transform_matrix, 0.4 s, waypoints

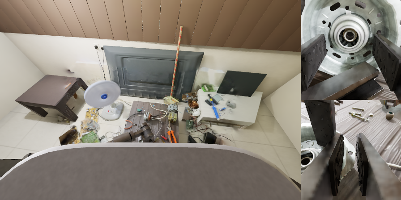R 369 17 35, 78 46 -42, 52 -85 4, 12. L 346 45 27, -2 1 -100, 97 24 -2, 50. Base. Camera 60 -4 998, 62 0 -78, 0 -100 0
right matrix: 0.336 0.523 0.783 0.369 0.254 -0.851 0.460 0.017 0.907 0.044 -0.419 0.035; gripper: 0.012
left matrix: -0.240 0.971 -0.022 0.346 0.971 0.240 0.009 0.045 0.014 -0.019 -1.000 0.027; gripper: 0.050
base: 0.000 0.000 0.000

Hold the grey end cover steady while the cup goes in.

right matrix: 0.334 0.525 0.783 0.368 0.262 -0.850 0.458 0.017 0.905 0.052 -0.422 0.035; gripper: 0.008
left matrix: -0.241 0.970 -0.019 0.348 0.970 0.242 0.009 0.042 0.013 -0.017 -1.000 0.034; gripper: 0.047
